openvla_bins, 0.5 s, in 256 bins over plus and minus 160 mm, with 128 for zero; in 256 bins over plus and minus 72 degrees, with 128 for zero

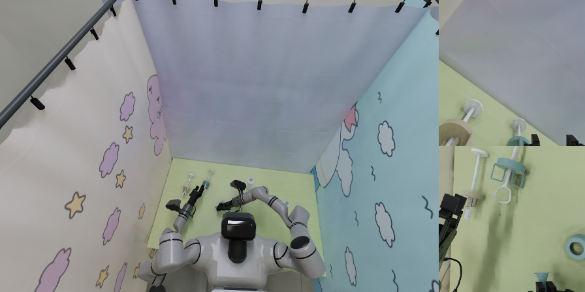R -4 383 1263, -67 45 59, 74 35 58, 6. L -121 256 1277, 37 -64 67, 73 -24 -64, 40. Camera 1321, -2 -55 -84

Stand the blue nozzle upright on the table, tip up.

138 148 114 60 154 179 0 128 128 128 128 128 128 164
